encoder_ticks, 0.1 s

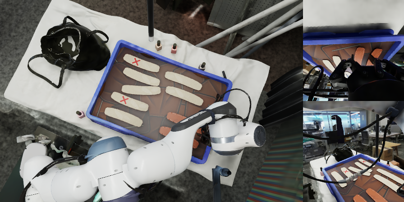R joints -58 45 4 -74 14 99 -145, 434 -497 104, 4 42 -91, -100 9 0, 63. Camera 229 -324 1272, 21 7 -97, 33 -95 0
1390,2562,2096,1208,2210,3176,399,63

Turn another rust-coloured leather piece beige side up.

1391,2581,2096,1215,2208,3185,398,62
